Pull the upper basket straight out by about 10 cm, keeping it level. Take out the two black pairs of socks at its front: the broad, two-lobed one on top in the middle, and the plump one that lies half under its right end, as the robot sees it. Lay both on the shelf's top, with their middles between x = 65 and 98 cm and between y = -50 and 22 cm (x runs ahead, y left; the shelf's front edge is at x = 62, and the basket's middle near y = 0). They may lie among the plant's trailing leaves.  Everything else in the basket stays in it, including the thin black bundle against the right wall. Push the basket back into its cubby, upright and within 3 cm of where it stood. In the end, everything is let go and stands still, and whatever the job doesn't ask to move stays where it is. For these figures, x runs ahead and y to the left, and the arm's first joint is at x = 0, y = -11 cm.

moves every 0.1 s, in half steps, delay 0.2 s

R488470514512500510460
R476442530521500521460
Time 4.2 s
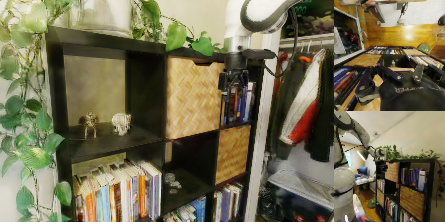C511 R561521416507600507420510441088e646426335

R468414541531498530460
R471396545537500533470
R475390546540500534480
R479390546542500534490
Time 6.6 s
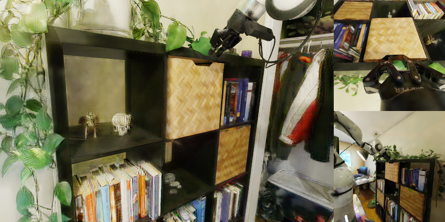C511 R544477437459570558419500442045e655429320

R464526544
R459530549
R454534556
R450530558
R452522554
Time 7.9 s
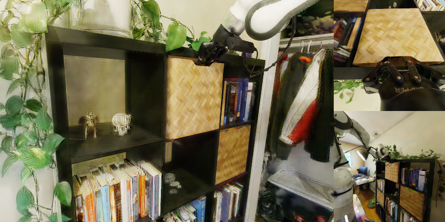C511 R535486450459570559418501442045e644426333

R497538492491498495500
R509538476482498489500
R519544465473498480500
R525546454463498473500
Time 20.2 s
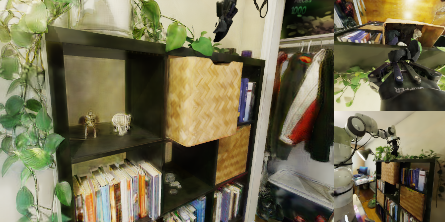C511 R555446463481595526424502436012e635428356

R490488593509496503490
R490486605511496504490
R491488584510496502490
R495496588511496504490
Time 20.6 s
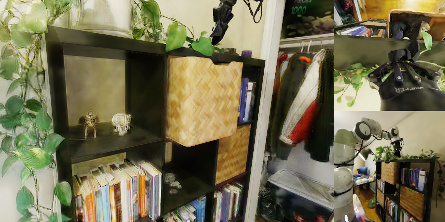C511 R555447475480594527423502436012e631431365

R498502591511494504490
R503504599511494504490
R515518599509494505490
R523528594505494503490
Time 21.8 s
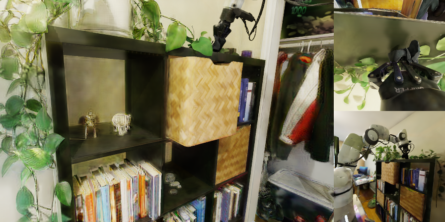C511 R563456504476591534423504436012e628438380

R513538516
R515544516497496496490
R516548514495496497490
R516552514495496495490
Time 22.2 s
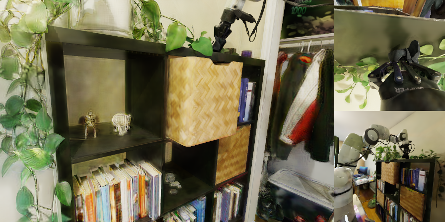C511 R564456506475590535423504436012e629438380

R516554512495496495490
R516554510495496495490
R515554508495496493490
R515552506495496493490
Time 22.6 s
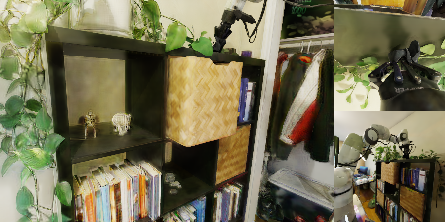C511 R564457507474590536423503436012e629438380

R515552506495496493490
R513552506495496493490
R513552504495496493490
R513552504495496493490
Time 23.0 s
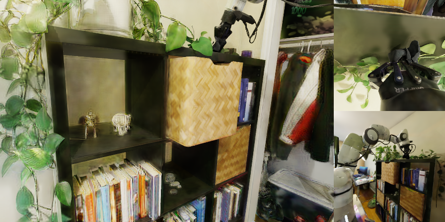C511 R564457507474590536423503436012e629438380

R513552504493494493490
R513552504493494493490
R513552504493496493490
R513552504493496493490
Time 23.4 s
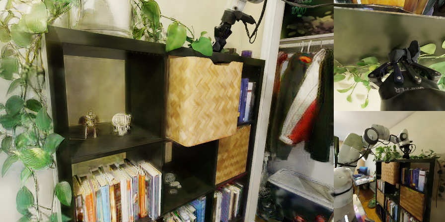C511 R564457507474589536423503436012e629438380

R513552504493496493490
R513552504493496493490
R513552504493496493490
R513552504493496493490
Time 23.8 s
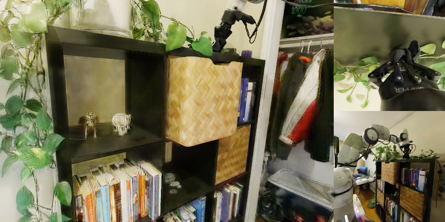C511 R564457507474589536423503436012e629438380

R513552504493496493490
R513552504493496493490
R513552504493496493490
R513552504493496493490
R513552504493496493490
R513552504493496493530
R513552504493496493530
R513552504493496493530
R507532503497494494520
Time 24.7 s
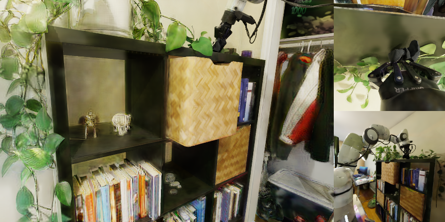C511 R565458507474590536423503436017e629438380

R502506502501496496510
R500492500
R500492498
R500492498
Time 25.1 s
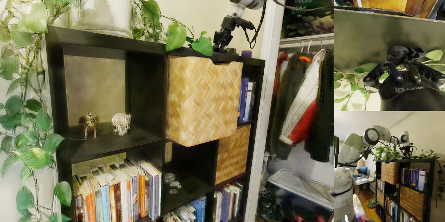C511 R566464508476591533424503435042e629438381

R500492498
R500492498
R500492498
R500494498
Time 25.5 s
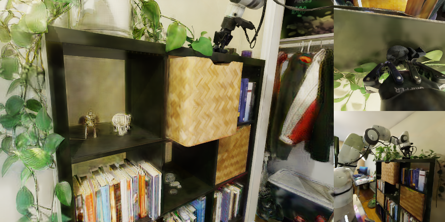C511 R566464508476591533424503435042e629438381

R498494498
R501452482
R505412465
R500420435499500496500
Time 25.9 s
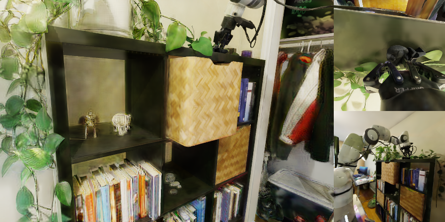C511 R566463508476591533425505434042e629438380

R493444414498500490500
R487480401500500486500
R488504419498500488500
R489522417496500488512
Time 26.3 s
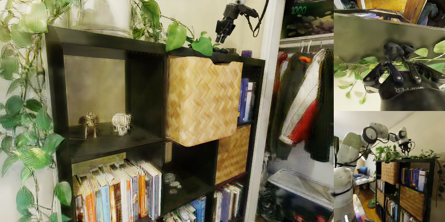C511 R566452500478591535426508433042e630436376

R494528412498500488512
R495530404498502486510
R495526418500502490500
R493524414500502490500
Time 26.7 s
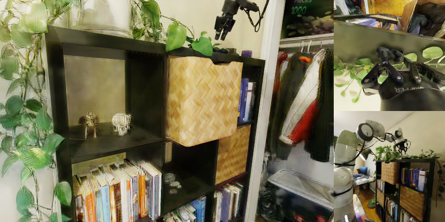C511 R563452489484593534428513432054e631432368

R494524412502502490500
R491526404502500488500
R494522422502502490500
R493522418502502490500
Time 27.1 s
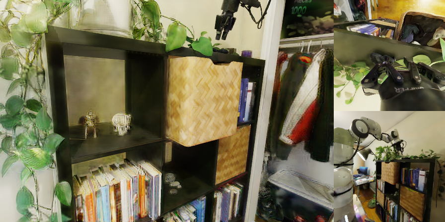C511 R561454477490593534430518431054e633429360

R495524416502502490500
R494526410502500488500
R496524422500502490500
R499522427500502490500
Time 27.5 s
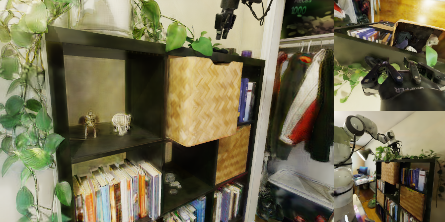C511 R558456465495593536432523430054e636427352

R502520437501502492500
R503518443501504492500
R504516449499504492500
R505514457499504494500
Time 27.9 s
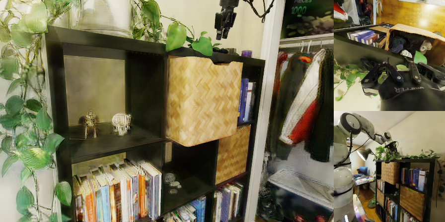C511 R556458455498593537434527429054e638426347

R505514465499504494500
R506512471
R504512473
R504512473499504496500
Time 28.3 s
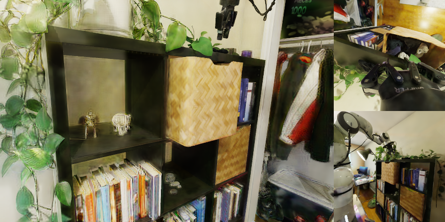C511 R556459450501593537436529429054e639426344

R504510473
R505510477
R505508481
R508508487
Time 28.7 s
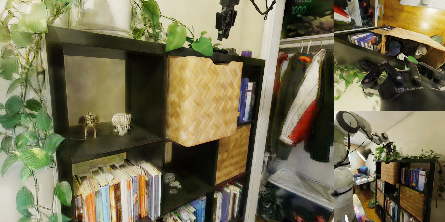C511 R555459447502593538436531429054e640426342

R507508491
R507508491
R507508493
R505506493
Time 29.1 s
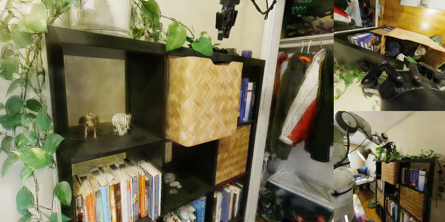C511 R555460446503592538436531429054e640426342

R503504495
hold
hold
hold
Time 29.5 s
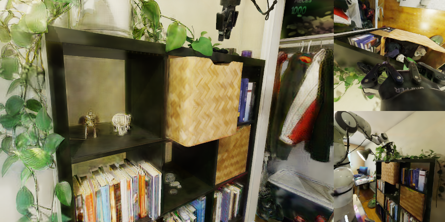C511 R556461445504593537435530430054e640426341

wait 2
R504526512
R506554523502498498500
R507580533
R505568534
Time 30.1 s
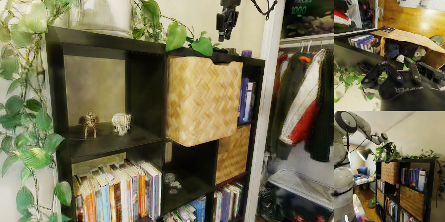C511 R556462445504593537435531430054e640426341

R506572538504500501500
R506572542507500503500
R505582546507498503500
R504566538507498503500
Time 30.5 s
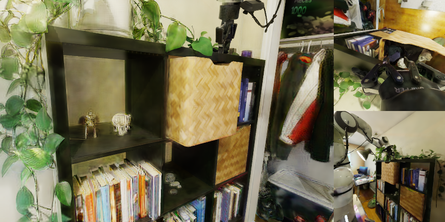C511 R557473448506593537436532430054e640426341

R504568538
R500572542
R498570543505500503500
R499578549
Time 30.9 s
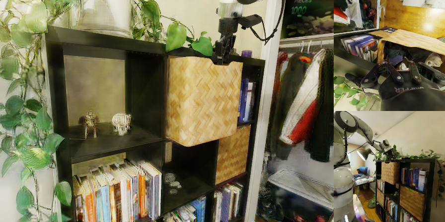C511 R559484452507592539436534431054e640426342

R497578549
R494560541
R494550539
R493542535
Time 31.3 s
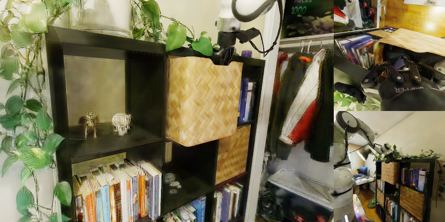C511 R560495456507592540436535431054e639426344

R492528530
R494528529
R497530531
R497532533
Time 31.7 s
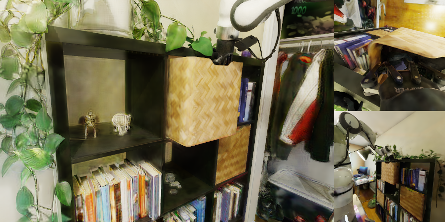C511 R560500459507592540436535431054e638426346

R497532531
R496534529
R498534527
R498534527500500502460
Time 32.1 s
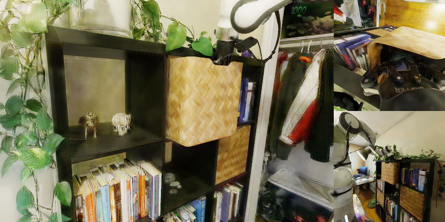C511 R560501460506591541436535431054e638426346

R498534525500500502460
R499532522498500500460
R501528520498500500460
R501522518498500500460
